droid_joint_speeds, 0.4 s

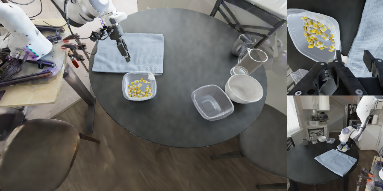R joints -27 19 12 -136 -99 155 72, 522 -157 102, 34 -47 -81, 0 86 -50, 45. Camera 559 -665 659, 4 45 -89, 100 -8 1

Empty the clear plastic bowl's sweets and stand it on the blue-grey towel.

[-0.04, 0.18, -0.07, 0.18, -0.17, 0.07, 0.00, 0.51]
